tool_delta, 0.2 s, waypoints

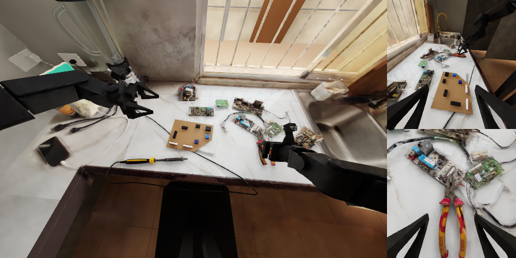R 328 443 170, 2 80 60, 100 1 -5, 79. L -148 295 278, 98 20 -8, -6 -7 -100, 79. Base. Camera 492, 0 87 50, 100 0 0

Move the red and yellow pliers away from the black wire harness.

R498501501500499500501 L500500500500500500501
